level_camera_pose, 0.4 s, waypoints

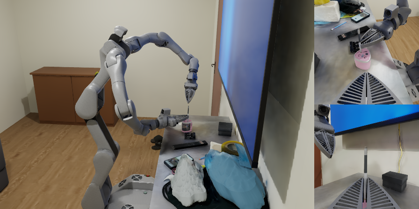R 211 768 1847, 87 0 49, 49 0 -87, 6. L 237 708 2004, -18 74 -64, -96 0 27, 0. Base. Camera 887, 0 34 94, 100 0 0
R553692712587500549549500413006 L559677751482574436404500527000 B500500500

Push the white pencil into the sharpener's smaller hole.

R553693712587500549549500413000 L559677751482574436404500527001
